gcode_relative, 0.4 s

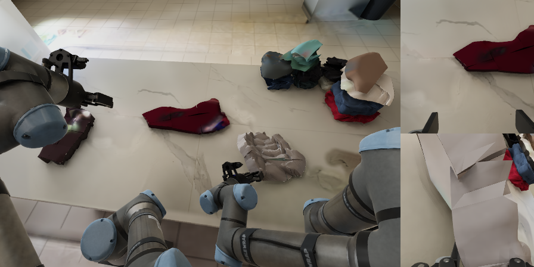R 340 -176 75, 61 -64 -46, -12 -65 75, 44. L 374 407 425, 48 -1 -88, 0 -100 1, 87. Camera 7 4 875, 54 11 -84, 13 -99 -4

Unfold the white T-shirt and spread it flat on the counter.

T1 G91 G1 X-0.1 Y0.9 Z-3.5 A-0.5 B0.0 C0.1 S6.7
T2 G91 G1 X0.0 Y0.0 Z0.0 A0.0 B0.0 C0.0 S87.2
